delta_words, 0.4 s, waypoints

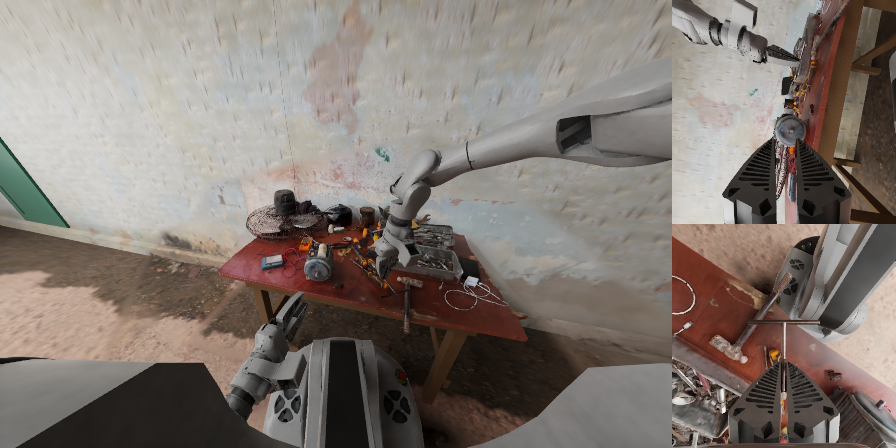R 171 473 521, -6 98 17, -94 0 -34, 6. L -105 470 401, 31 0 95, 17 98 -6, 36. Base. Camera 561, 0 46 89, 100 0 0

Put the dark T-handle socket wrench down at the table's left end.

R right 1 down 1 tipaway 0 close 6 L up 1 away 1 tipaway 0 B486485500
